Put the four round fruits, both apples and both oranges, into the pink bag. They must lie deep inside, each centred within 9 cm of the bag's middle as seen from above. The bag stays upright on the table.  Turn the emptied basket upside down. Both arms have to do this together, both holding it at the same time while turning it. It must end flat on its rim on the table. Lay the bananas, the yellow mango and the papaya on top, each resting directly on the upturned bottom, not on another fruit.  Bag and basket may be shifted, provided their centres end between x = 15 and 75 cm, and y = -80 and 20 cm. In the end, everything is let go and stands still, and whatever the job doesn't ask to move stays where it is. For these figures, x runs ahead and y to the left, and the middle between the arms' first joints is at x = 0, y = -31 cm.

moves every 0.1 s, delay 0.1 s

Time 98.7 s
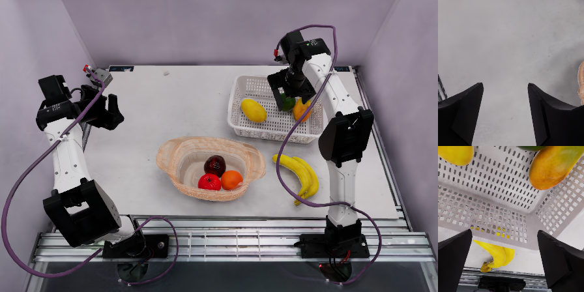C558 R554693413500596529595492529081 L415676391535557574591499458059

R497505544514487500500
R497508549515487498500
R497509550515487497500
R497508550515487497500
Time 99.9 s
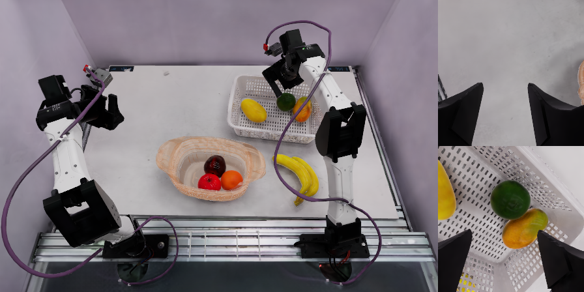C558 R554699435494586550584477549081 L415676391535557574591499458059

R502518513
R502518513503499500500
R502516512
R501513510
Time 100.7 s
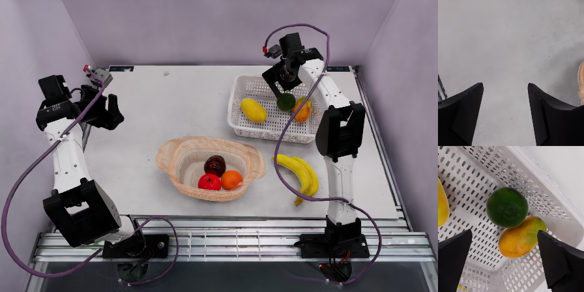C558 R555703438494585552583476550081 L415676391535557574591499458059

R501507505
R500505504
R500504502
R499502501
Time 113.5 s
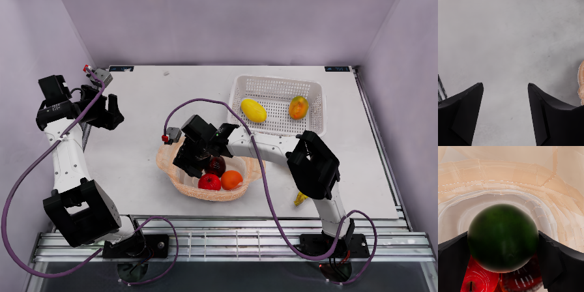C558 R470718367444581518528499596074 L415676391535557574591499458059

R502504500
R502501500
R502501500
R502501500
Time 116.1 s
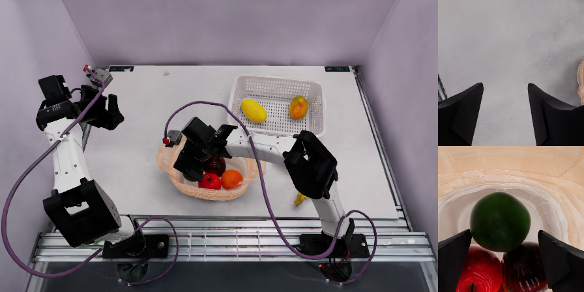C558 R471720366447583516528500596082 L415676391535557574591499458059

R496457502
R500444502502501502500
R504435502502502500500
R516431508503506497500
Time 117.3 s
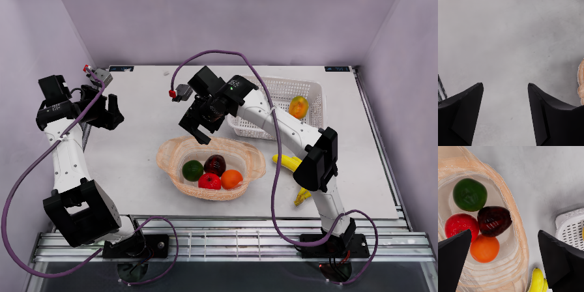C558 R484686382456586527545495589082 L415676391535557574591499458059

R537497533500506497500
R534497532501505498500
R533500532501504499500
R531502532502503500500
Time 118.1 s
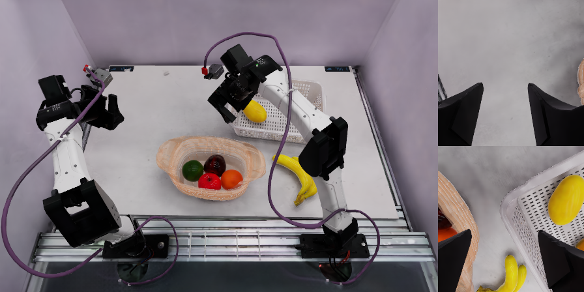C558 R506690402465588532558494581082 L415676391535557574591499458059

R527504533507503503500
R525500535509504504500
R524500534509504504500
R522501537508505502500
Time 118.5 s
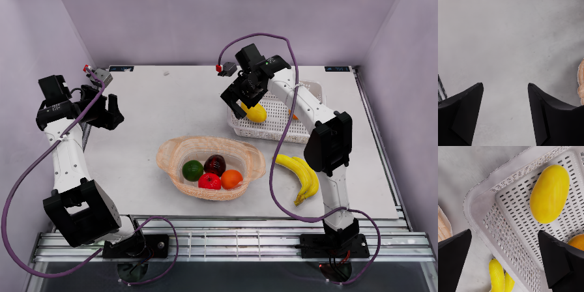C558 R516696411467588535562493578082 L415676391535557574591499458059

R518501537507506501500
R514504536506506500500
R510507531504505500500
R509508525503505499500
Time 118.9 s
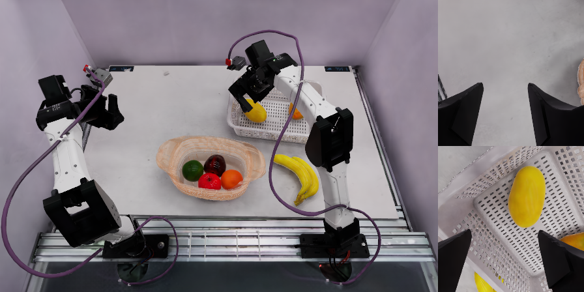C558 R521699420469587539567491574082 L415676391535557574591499458059

R508505521504505499500
R507502519504505499500
R506500517504504499500
R505500517504504499500
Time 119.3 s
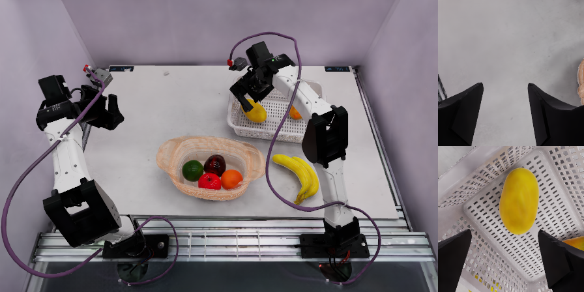C558 R523704424471587539569491572082 L415676391535557574591499458059

R506500515503504499500
R506500514503504499500
R506499514503505500500
R506499512503505500500
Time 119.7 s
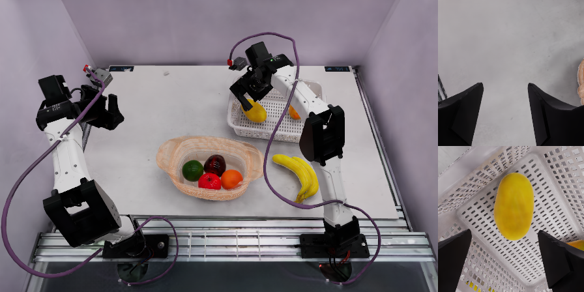C558 R523706427473588540570490571082 L415676391535557574591499458059

R506497510503504500500
R505495509503503500500
R504493509503503500500
R503493509503503500500
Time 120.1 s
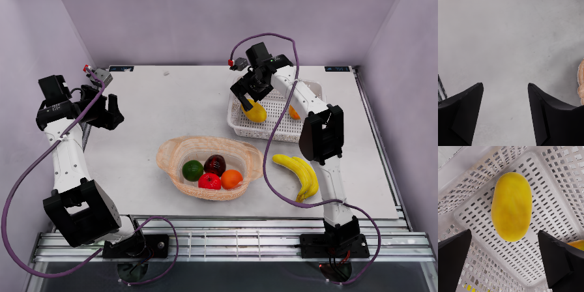C558 R524707427473588540571490570082 L415676391535557574591499458059

R504493508503503500500
R505495505502503500500
R505495504502502500500
R503495503
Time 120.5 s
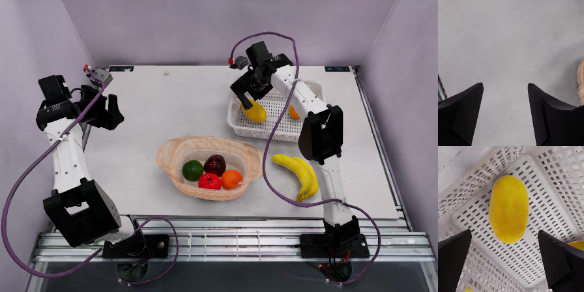C558 R524707429474587541572489569082 L415676391535557574591499458059

R501496502
R499496501
R498496501
R498496500
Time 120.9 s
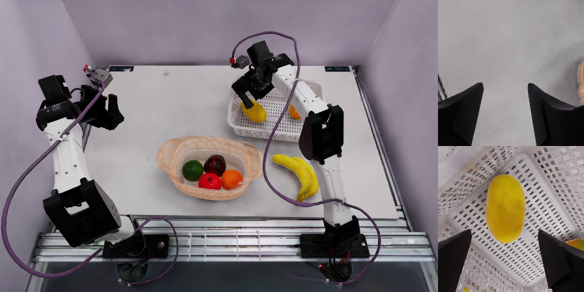C558 R525707429475587542572488568082 L415676391535557574591499458059

R499496500
R499497499
R499497499
R499497498
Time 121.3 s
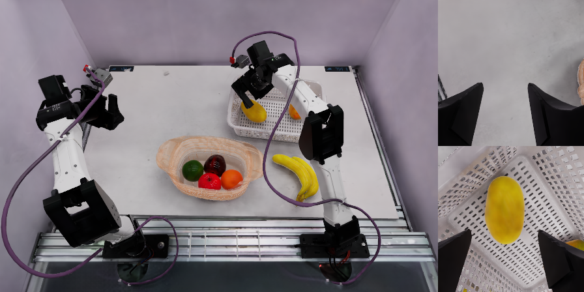C558 R525707430474587542572488568082 L415676391535557574591499458059

R500497498
R500498498
R500497498
R499495499
R499493500
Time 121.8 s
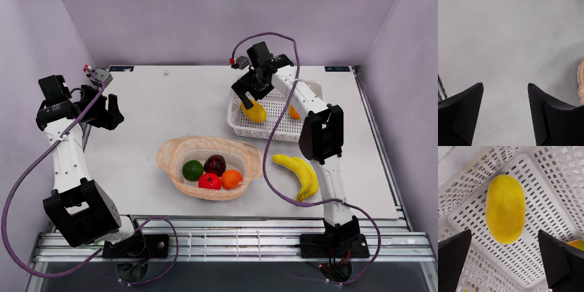C558 R525708429475587542572488568082 L415676391535557574591499458059

R499494501
R499496501
R499498501
hold
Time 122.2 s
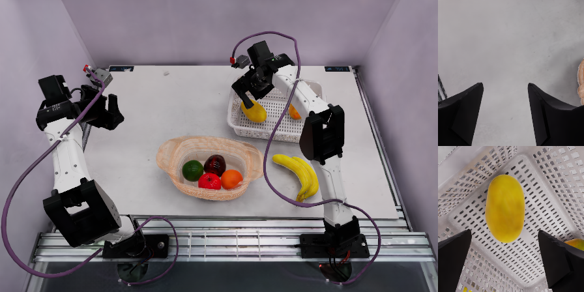C558 R525706429474587542572488568082 L415676391535557574591499458059

hold
R500512503500499500500
R499526505500497500500
R500536505500497500500
R501543504499497499500
R501537505
R500530507502497501500
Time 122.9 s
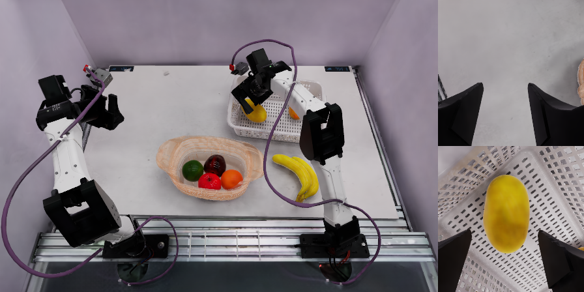C558 R525715429475588541572488569082 L415676391535557574591499458059

R501523506
R502524504
R502520504
R502519503
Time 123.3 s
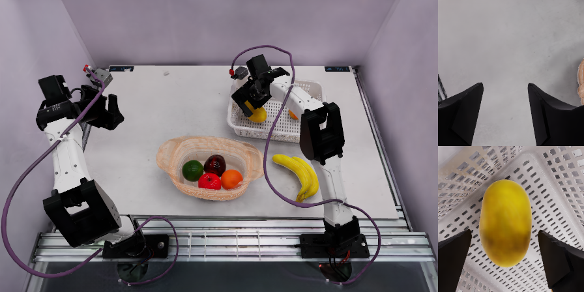C558 R525720431474587543571487569082 L415676391535557574591499458059

R503521501
R503521500
R503521500
R502516498497499500500
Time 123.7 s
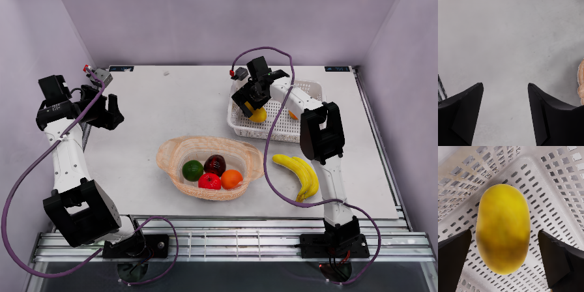C558 R525722432474586544571486569082 L415676391535557574591499458059

R502511497497499499500
R502511496496499499500
R502511496496499499500
R502511496497499499500
R502511497497499499500
R502511497497499499500
R502510497497499499500
R502510497497499499500
R501510497497499500500
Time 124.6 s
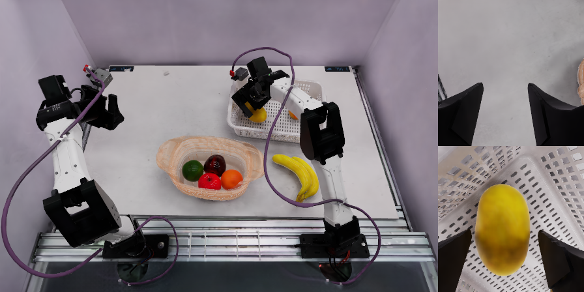C558 R525722432474586544571486569082 L415676391535557574591499458059

R501509498
R501509499
R501508499
R501507499
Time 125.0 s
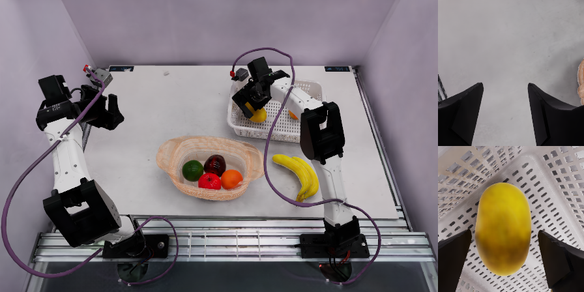C558 R525723432473586543571487570082 L415676391535557574591499458059

R500504500
hold
hold
hold
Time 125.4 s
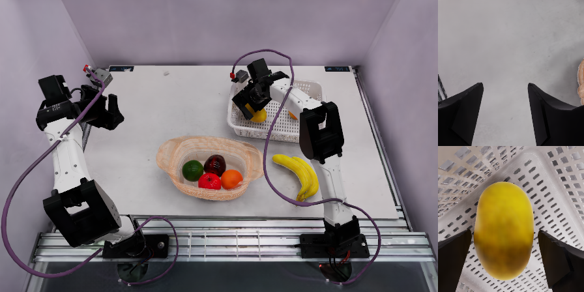C558 R526725431473587542570488570082 L415676391535557574591499458059

R500499501501500500460
R500499501501500500460
R500499501501500500468
R500498501501500500473
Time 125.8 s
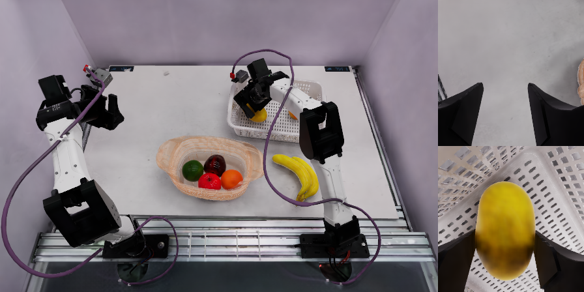C558 R526725431473587542570488570067 L415676391535557574591499458059

R500498501501500500473
R500499501500500500473
R500493500
R500487499
R501477498
R502469496
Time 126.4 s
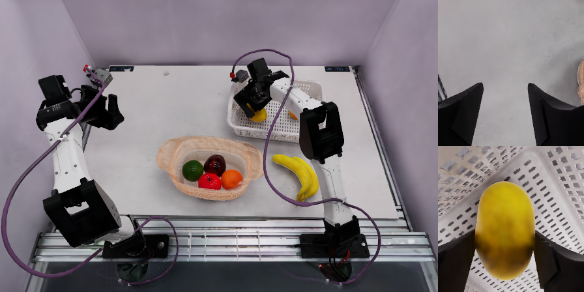C558 R526724431473587542570488570067 L415676391535557574591499458059

R506457492
R510447487501502500490
R521438478501505500490
R531428471502507501490
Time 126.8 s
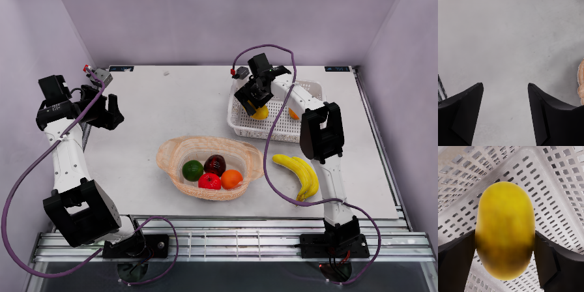C558 R527719430475588539570489570067 L415676391535557574591499458059

R527437476504507501490
R529450473503508500490
R529466472501508500490
R531479467498509499490
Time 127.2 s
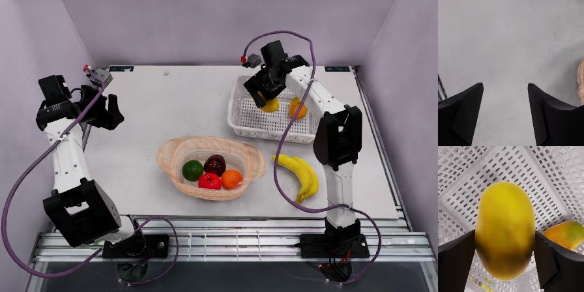C558 R534701424474586545574487567067 L415676391535557574591499458059

R535478466498510499490
R537472467501510500490
R535470467502510500490
R535472465503510500490
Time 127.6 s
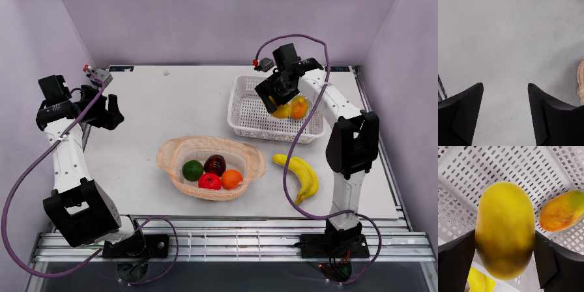C558 R544698415478588543578489562067 L415676391535557574591499458059

R534476465503509500490
R534482464502509500490
R534484465502509501490
R534486465502509501490
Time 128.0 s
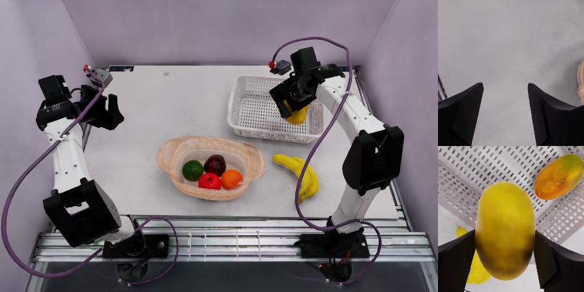C558 R554692404481587546582488556067 L415676391535557574591499458059

R532488465503509501490
R532490464503508501490
R531493464503508501490
R530494465503508501490
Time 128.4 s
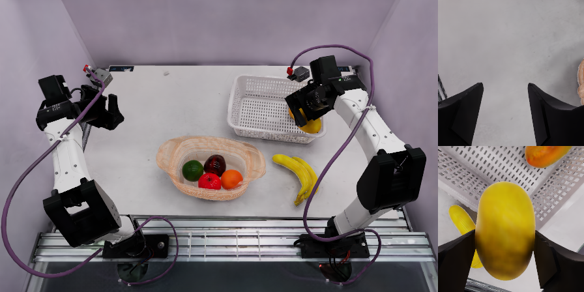C558 R564690394485586548586488549067 L415676391535557574591499458059

R529499466503507501490
R528503466503506501490
R528506466502505501490
R528510468502505501490
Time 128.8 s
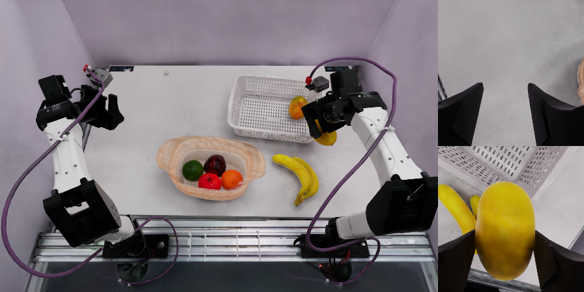C558 R575690383489586551591487540067 L415676391535557574591499458059

R527513471502505501490
R525516472501505500490
R524520475501504500490
R524523477501504500490
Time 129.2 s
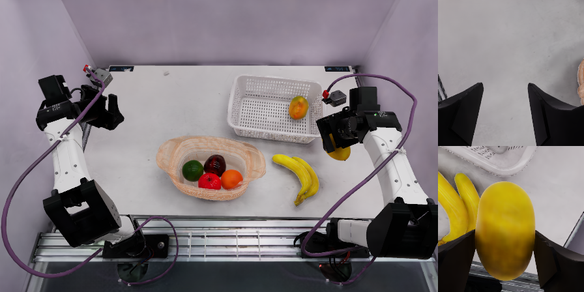C558 R585695372493586551594488533067 L415676391535557574591499458059

R524526479501505500490
R519531492500506500490
R513535505500507500490
R507531513501506500490
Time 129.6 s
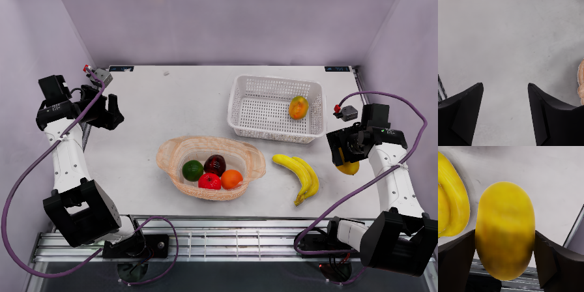C558 R592703366497587550596488526067 L415676391535557574591499458059

R502532520501506500490
R499529524502507499490
R497525525503506499490
R497524518503505499490
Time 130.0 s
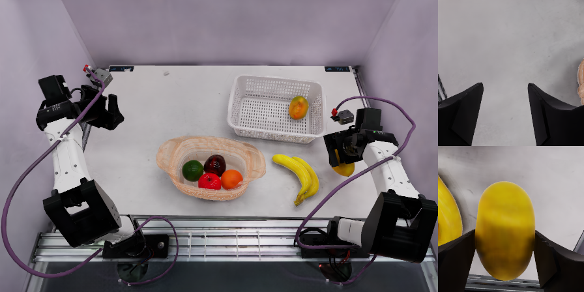C558 R593713370499588548597489522067 L415676391535557574591499458059

R500521511503504499490
R502519507503503499490
R501517505502502499490
R501512504
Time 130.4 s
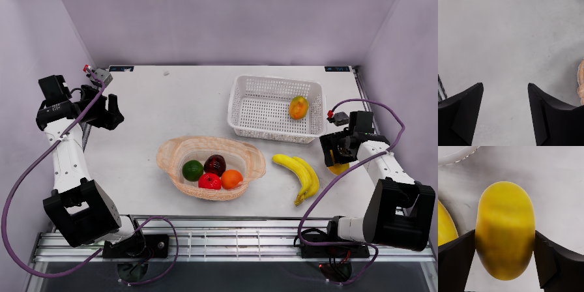C558 R593720373500587549597489520067 L415676391535557574591499458059

R501510502
R501510502
R501513500
R501514499
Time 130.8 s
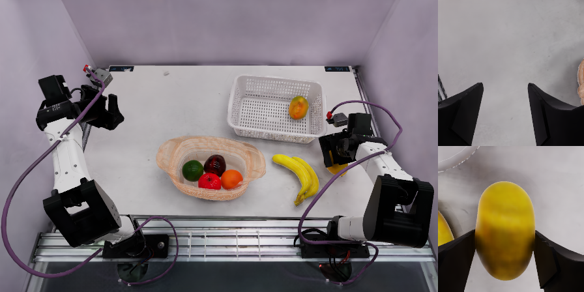C558 R593722374500586550597488520067 L415676391535557574591499458059

R502514499
R501511499
R501508499
R501505499
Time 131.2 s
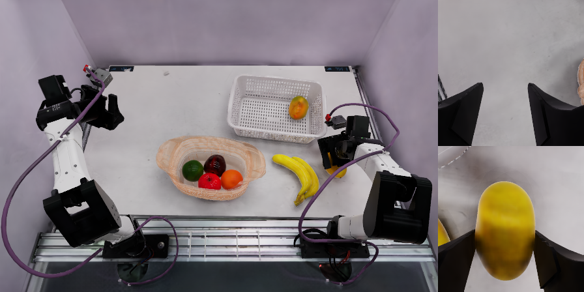C558 R593725374500587550597489520067 L415676391535557574591499458059

R501504499
R501504498
R501504498
R500504498
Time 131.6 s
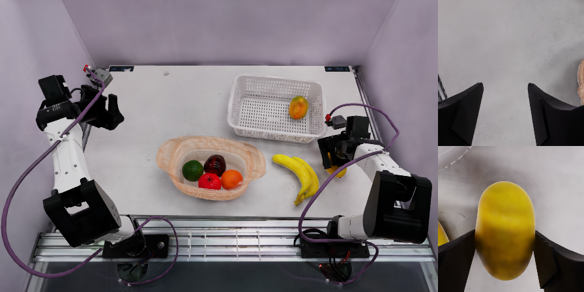C558 R593725374500586551597488520067 L415676391535557574591499458059

R500503498
R500502499
hold
hold
